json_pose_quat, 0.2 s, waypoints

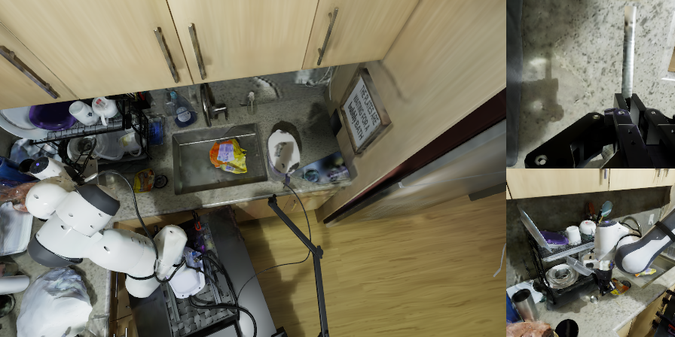R 452 264 314, 0 1 -100, -99 14 0, 10. Camera -156 -297 1464, 34 -15 -93, -40 -92 0
{"arm": {"position": [0.452, 0.264, 0.314], "rotation": [0.005, -0.657, 0.754, 0.003], "gripper": 0.010}}

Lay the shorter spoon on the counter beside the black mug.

{"arm": {"position": [0.468, 0.315, 0.278], "rotation": [-0.001, -0.659, 0.752, 0.003], "gripper": 0.000}}
